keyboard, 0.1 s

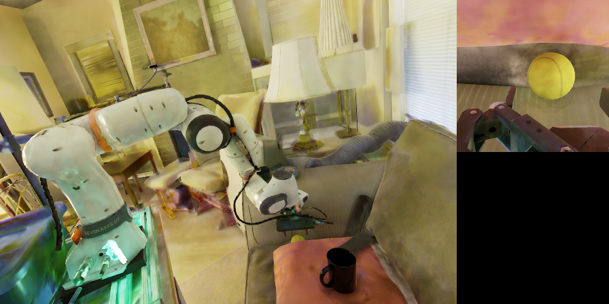R 127 734 804, 6 98 17, -98 3 19, 88. Camera 801, -8 33 94, 97 24 0

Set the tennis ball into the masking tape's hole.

> d1 f3 w1
